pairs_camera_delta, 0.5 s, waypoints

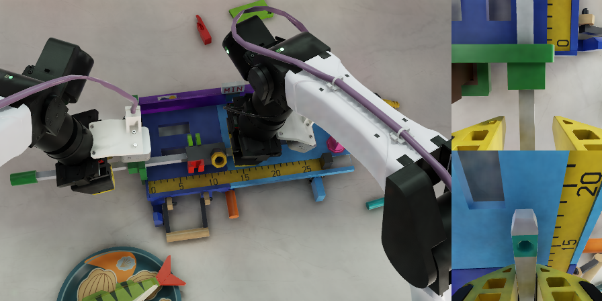R 20 1 868, -29 44 85, 17 90 -41, 10. L -178 26 837, 28 35 89, 16 90 -40, 35. Camera 859, 4 -41 -91

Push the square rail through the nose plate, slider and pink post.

R: position x=+29 y=-4 z=-2 rotation rx=+0.9 ry=+1.4 rz=-0.3 grip=-2 | L: position x=+0 y=+0 z=+0 grip=+1
